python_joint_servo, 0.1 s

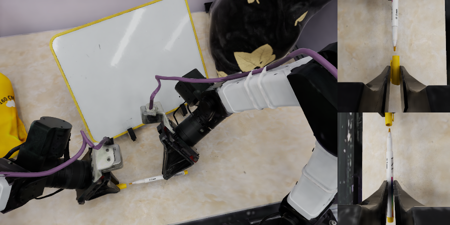R joints 28 97 47 -26 -57 -40, 178 -62 52, -29 80 -52, 87 0 -49, 9. L joints -38 77 27 2 39 35, 170 53 51, 1 -82 -58, -100 -2 2, 13. Camera -113 -7 717, 56 -12 -82, -20 -98 0
right.servo_j([0.491, 1.685, 0.814, -0.462, -0.988, -0.704])
right.gripper.move(0.009)
left.servo_j([-0.666, 1.343, 0.472, 0.029, 0.681, 0.610])
left.gripper.move(0.013)

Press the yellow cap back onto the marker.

right.gripper.move(0.000)
left.servo_j([-0.667, 1.344, 0.471, 0.046, 0.680, 0.608])
left.gripper.move(0.000)
